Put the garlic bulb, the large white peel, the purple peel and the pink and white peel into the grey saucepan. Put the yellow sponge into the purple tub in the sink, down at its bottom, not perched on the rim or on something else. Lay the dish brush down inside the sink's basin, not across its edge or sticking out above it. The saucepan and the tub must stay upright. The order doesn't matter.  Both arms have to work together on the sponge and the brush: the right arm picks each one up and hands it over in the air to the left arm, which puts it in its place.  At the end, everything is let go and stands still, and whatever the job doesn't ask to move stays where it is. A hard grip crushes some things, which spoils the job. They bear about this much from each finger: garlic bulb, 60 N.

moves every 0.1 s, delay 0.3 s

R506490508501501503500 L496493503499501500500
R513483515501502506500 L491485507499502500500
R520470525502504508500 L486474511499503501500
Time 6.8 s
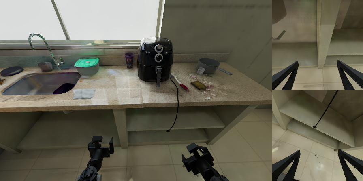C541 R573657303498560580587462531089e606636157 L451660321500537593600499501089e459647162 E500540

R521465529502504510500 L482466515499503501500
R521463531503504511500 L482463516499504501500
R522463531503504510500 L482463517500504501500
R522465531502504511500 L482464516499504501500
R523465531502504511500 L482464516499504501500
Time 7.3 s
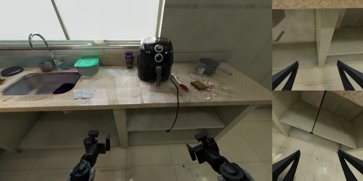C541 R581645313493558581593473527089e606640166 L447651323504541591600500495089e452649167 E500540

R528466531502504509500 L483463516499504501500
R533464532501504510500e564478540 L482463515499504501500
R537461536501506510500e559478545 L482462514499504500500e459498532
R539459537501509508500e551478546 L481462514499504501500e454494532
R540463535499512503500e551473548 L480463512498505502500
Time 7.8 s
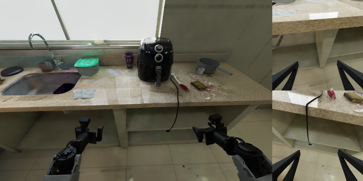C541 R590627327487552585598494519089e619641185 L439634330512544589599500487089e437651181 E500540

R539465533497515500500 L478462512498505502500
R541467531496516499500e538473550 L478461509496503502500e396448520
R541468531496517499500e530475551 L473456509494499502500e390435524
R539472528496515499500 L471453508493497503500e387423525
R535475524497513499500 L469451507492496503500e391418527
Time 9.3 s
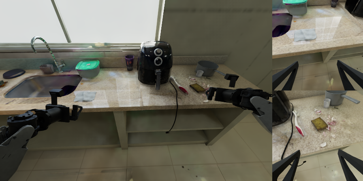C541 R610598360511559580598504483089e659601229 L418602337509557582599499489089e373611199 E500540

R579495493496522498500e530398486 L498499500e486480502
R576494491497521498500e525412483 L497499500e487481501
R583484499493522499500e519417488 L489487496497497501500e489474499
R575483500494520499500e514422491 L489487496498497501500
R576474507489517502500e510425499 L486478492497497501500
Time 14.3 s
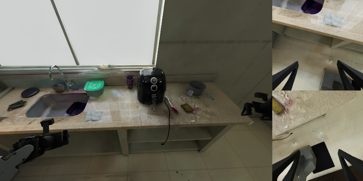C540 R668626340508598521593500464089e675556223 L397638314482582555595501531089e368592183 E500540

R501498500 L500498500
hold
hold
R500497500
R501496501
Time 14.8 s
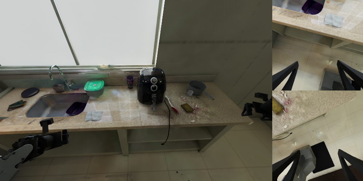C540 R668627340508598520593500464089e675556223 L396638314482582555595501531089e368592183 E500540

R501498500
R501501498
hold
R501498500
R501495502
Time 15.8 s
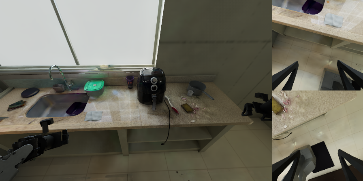C540 R668627339508598519593500464089e675556223 L396638314482582554595501531089e368592183 E500540

R500497501
hold
hold
hold
R500496502
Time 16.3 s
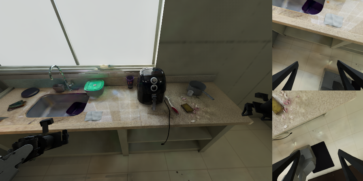C540 R668627340508598520593500464089e675556223 L396638314482582554595501531089e368592183 E500540

R500497501
E500625
R500501498 E500625
E500585
R500498501 E500521
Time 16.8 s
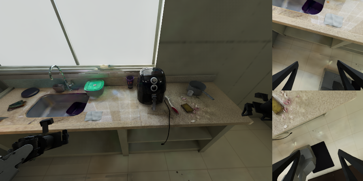C540 R668627340508598520593500464089e675555223 L396638314482582554595501531089e368592183 E500542

R500496502
hold
R500501498
hold
hold
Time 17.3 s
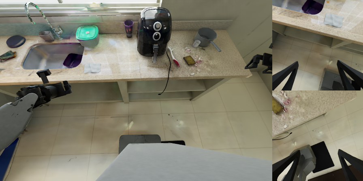C566 R672623337508598520593500464089e679552220 L400635311482582554595501531089e371588180 E500565

R500497501
R500496502
hold
R501501498
hold
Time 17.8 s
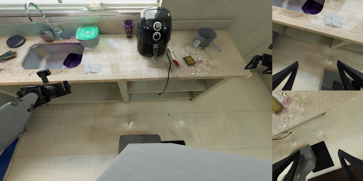C566 R672623337508598520594500465089e679552220 L400635311482582554595501531089e371588180 E500565

R501498500
R500497501
R500497501
hold
hold
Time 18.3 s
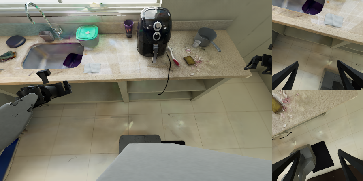C566 R672623337507598520594500465089e679552220 L400635311482582554595501531089e371588180 E500565

R500497501
R500497501
hold
hold
hold
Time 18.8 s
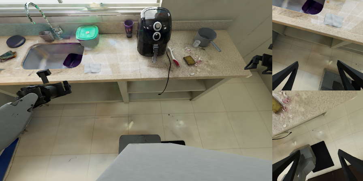C566 R672623337508598519594500465089e679552220 L400635311482582554595501531089e371588180 E500565

R501498501
R500498500
hold
hold
R500497501
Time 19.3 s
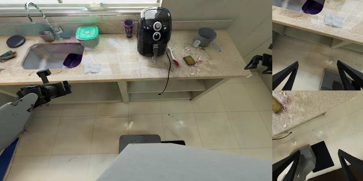C566 R672624336507598519593500464089e679551220 L400635311482582554595501531089e371588180 E500565

R500497501
B505501500
B509503500
B514504500
R500498501 B518506500
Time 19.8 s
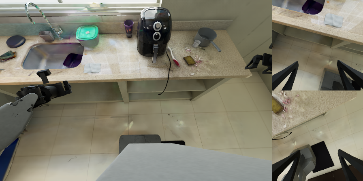C566 R672623336507598519593500464089e679551221 L400635311482582554595501531089e371588180 E500565

R500498501 B519507500
B519507500
B519507500
B519507500
R500498501 B519507500
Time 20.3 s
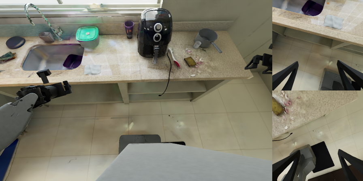C565 R668620339507598519594500465089e675547223 L397631313482582554595501531089e368584183 E500565

B519507500
B519507500
B519507500
R500497500 B519507500
R500498500 B519507500
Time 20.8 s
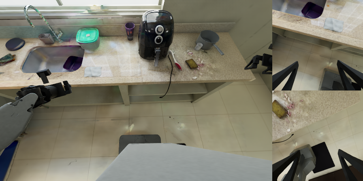C566 R671619339507598519594500465089e678546223 L399630314482582554595501531089e371583183 E500565

B519507500
B519508500
R501498500 B520508500
R500497500 B520508500
B520507500
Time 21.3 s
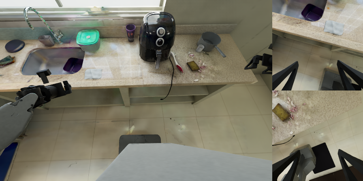C566 R670622336508598519593500463089e675549220 L398633314482582555595501530089e367586184 E500565

B519507500
R501498500 B519507500
R500498501 B519507500
B519507500
B519507500
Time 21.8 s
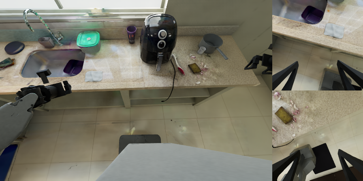C566 R668623334507598519593500464089e674550218 L396634311482582555595501530089e366587180 E500565

B519507500
R500498500 B519507500
B519507500
B519507500
R501498500 B519507500
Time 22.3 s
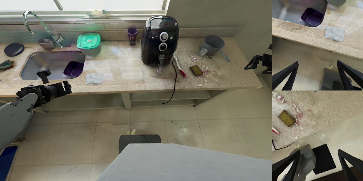C566 R673618338507598519593500464089e679546222 L401630313482582555595501531089e371583183 E500565

R500498500 B520507500
R500498500 B520508500
B520508500
B519508500
B519507500
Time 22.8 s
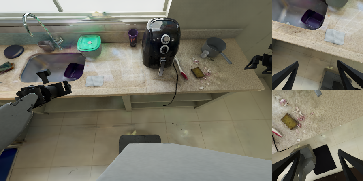C565 R669621340507598519594500465089e676548224 L397632314482582554595501531089e368585183 E500565

B519507500
B519507500
B519507500
B519507500
B519507500
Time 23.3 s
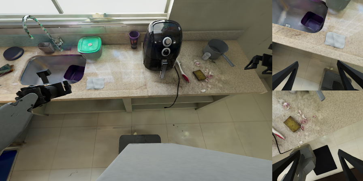C566 R667624332507598519593500464089e673551216 L395635308482582555595501531089e366589178 E500565

B519507500
B519507500
B520507500
B520507500
B520507500
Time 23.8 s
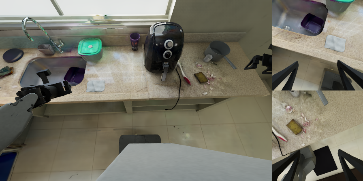C566 R671622336507598519594500465089e678549220 L399633310482582554595501531089e370586180 E500565

B519508500
B519508500
B519508500
B519507500
B519507500
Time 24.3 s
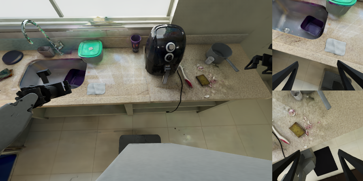C566 R667621337507598519594500465089e674549221 L395633310481582554595501532089e367586179 E500565

B519507500
B519507500
B519507500
B519507500
B520507500
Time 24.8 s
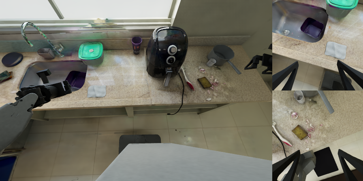C566 R674625338507598519593500464089e680552222 L402636314482582555595501531089e372589183 E500565

B520507500
B520507500
B519507500
B519507500
B519507500
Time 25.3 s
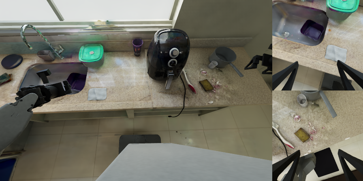C566 R668623336507598519594500465089e675550220 L396634310482582554595501531089e368587180 E500565

B519508500
B519508500
B519508500
B519507500
B519507500
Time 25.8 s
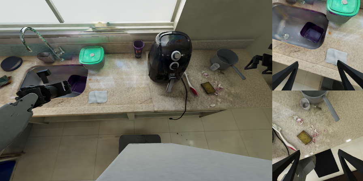C565 R669622339507598519593500464089e675549223 L397634315482582555595501531089e368587185 E500565

B519507500
B519507500
B519507500
B520507500
B520507500
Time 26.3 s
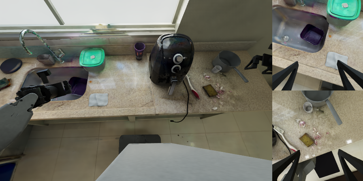C566 R669621338507598519594500465089e676548223 L397632313482582554595501531089e369585182 E500565

B520507500
B519507500
B519507500
B519507500
B519507500
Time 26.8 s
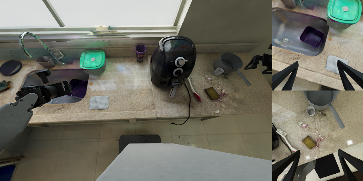C566 R668621338507598519593500464089e674548222 L396632314482582555595501531089e367585183 E500565

B519508500
B519508501
B519508500
B519507500
B520507500
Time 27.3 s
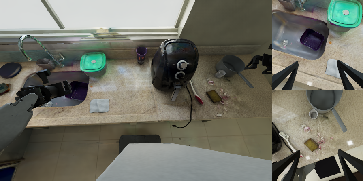C566 R668624339507598519593500464089e674551223 L396635317482582555595501530089e366589186 E500565

B520507500
B520507500
B519507500
B519507500
B519507500
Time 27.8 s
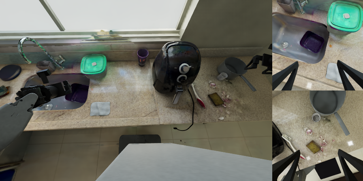C565 R674622338507598519594500465089e681549222 L402633311481582554595501532089e374586180 E500565

B519507500
B519507500
B519507500
B515506500
B510505500
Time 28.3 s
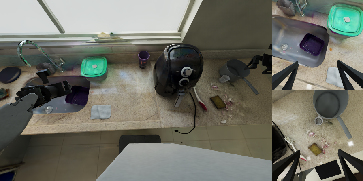C566 R667623337507598519593500464089e673550221 L395634314482582555595501531089e365587183 E500565

B505503500
hold
hold
hold
R498512499502497499477
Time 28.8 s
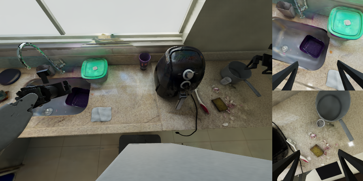C566 R670622338507598519594500465089e678549222 L399633312481582554595501532089e370586181 E500565

R495524497504494499477
R495535493504493498487
R493537492504492498500
R494529495504493498500
R494528495503490499500
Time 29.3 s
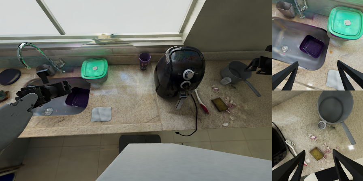C566 R669630337507597525596501471064e678549221 L399633312481582554595501532089e370586181 E500565

R494530495503487498500
R494528496501486499500
R495526494499485499500
R493523497498484500500
R494523497498484500500
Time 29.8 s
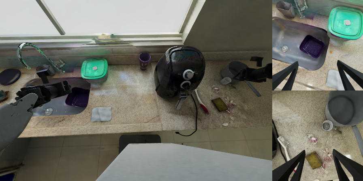C566 R667645335504595532600499490064e678550220 L399633312481582554595501532089e370586181 E500565

R495523497498484500500
R494524496498484500500
R494523496498485500500
R494523498499485500500
R494523498499484500500
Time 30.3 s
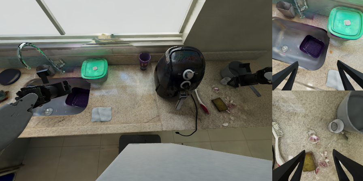C566 R665654334497596529599498517064e677555221 L399633312481582554595501532089e370586181 E500565

R494522498499484500500
R495513500499491501500
R497510503500495501500
R498510504500496500500
R498511503500496499500
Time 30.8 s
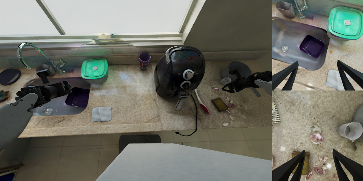C566 R662666332490596525590499543064e676562223 L399633312481582554595501532089e370586181 E500565

R494511501500496501500
R495508501
R499506503e497510500
R500506503e497510501
R497510500
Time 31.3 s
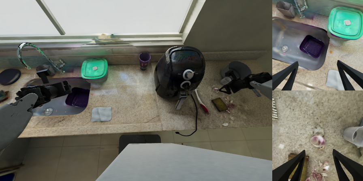C566 R661671332487596523587500549064e675566225 L399633312481582554595501532089e370586181 E500565

R496515495
R496509497
R498501500
hold
hold
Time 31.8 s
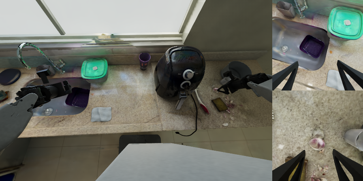C566 R661674333487596524587500549064e674570225 L399633312481582554595501532089e370586181 E500565

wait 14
R500501501
R499504501499498499500
R499506501
R495506503500498501500
R495507502
R497506502
R497505503
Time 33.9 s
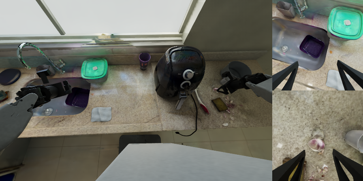C566 R661676334488597523586499551064e674572226 L399633312481582554595501532089e370586181 E500565

R497505502
R497505502
R497505502
R497505502
R497505502
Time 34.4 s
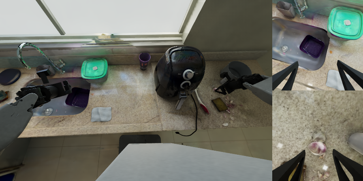C566 R660679335488597523586499551064e673575227 L399633312481582554595501532089e370586181 E500565

R498505501
R498504501
R498503501
R498503500
R498503500
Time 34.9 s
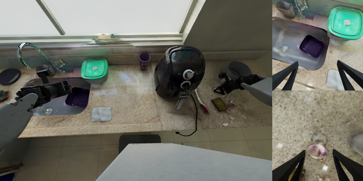C566 R660681336488597523586499551064e672577228 L399633312481582554595501532089e370586181 E500565

R499504500
R499504500
R498504499
R498503500
R499504500
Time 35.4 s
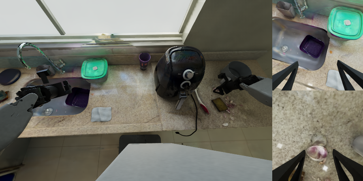C566 R660683336487596523586499551064e671578228 L399633312481582554595501532089e370586181 E500565

R499504499
R498505499
R500500500
R500500500
hold
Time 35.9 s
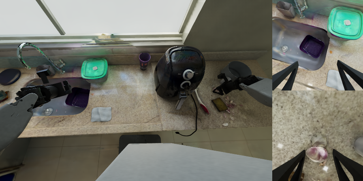C566 R660683336487596523586500551064e671579228 L399633312481582554595501532089e370586181 E500565

hold
R498500500500499500495
R497499500500499500495
R497500499500499500490
R499500499500500499490
R500500500500500499490
R501500501501500499490
R502500501501500499490
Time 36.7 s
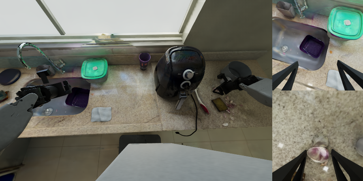C566 R659683335486596522585501552052e671579229 L399633312481582554595501532089e370586181 E500565

R502500500500500499490
R501499500500500500490
R501500499500500500495
R503486497500500500495
R505472495500500500495
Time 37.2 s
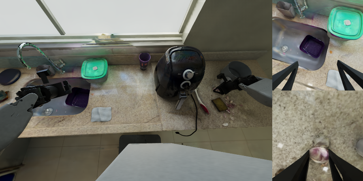C566 R659683336486596523585500552042e671578228 L399633312481582554595501532089e370586181 E500565

R513460500500504500505
R525451507500509499500
R532454519501513498500
R533460524501514499500
R530470525501513500500
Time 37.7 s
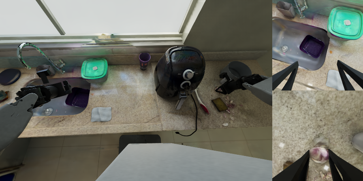C566 R663674335488597523588500548042e673573227 L399633312481582554595501532089e370586181 E500565

R524478524501512501500
R516484521501509501500
R514487520502511501500
R515488520502515501500
R516490520501517501500
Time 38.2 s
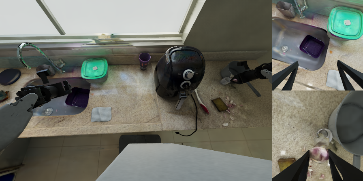C566 R679660346497597526596496528042e673571230 L399633312481582554595501532089e370586181 E500565

R515493520501516501500
R515492523502517500500
R520487529503519500500e496489529
R526485533503522499500e494489533
R529486536503525499500e491492538
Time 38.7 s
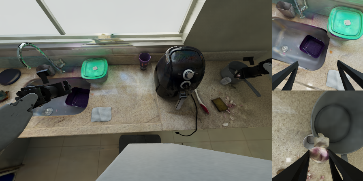C566 R687660352505596526600494504042e671575236 L399633312481582554595501532089e370586181 E500565

R531489537503528499500e487498541
R530492538503529499500e483504543
R527498537503528499500e480509545
R520503535503524499500e478512543
R508516529503512501500
